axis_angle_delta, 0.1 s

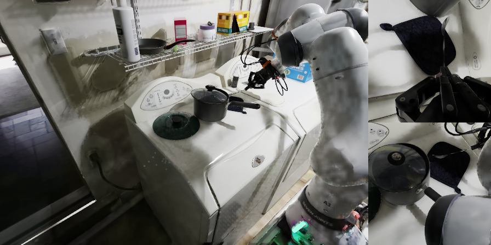R 595 -377 87, 46 48 -75, 86 -3 51, 3. Camera 2 512 570, 66 -47 -59, -59 -81 -1

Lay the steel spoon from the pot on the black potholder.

position: 0.4 1.5 -1.0; rotation: 0.81 -0.04 -0.58 8.6; gripper: 0.0
